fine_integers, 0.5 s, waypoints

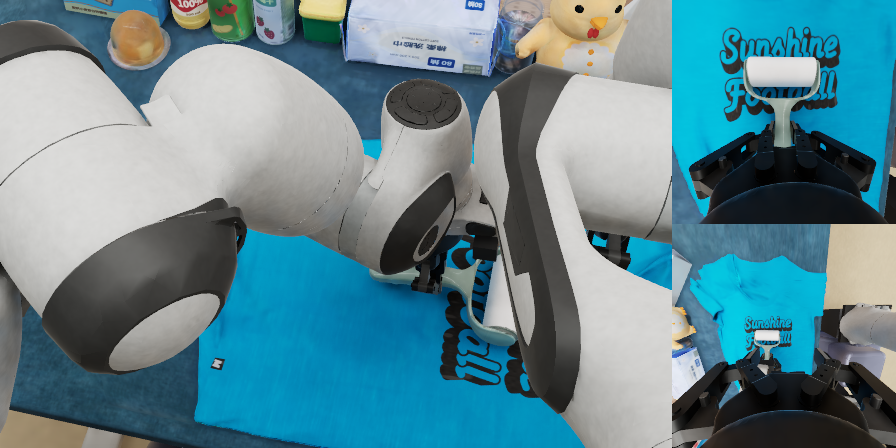R 325 -245 309, -3 0 -100, -100 0 3, 85. L 403 -113 53, 0 -12 -99, -100 2 0, 24. Camera -113 -101 1055, 48 10 -87, 21 -98 0
32485,-24529,30895,22094,-22094,-338,8498,40304,-11294,5310,21318,-21806,1317,2376

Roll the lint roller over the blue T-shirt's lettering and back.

32481,-24528,30891,22093,-22093,-340,8500,39955,-6899,8364,21209,-21803,1339,18
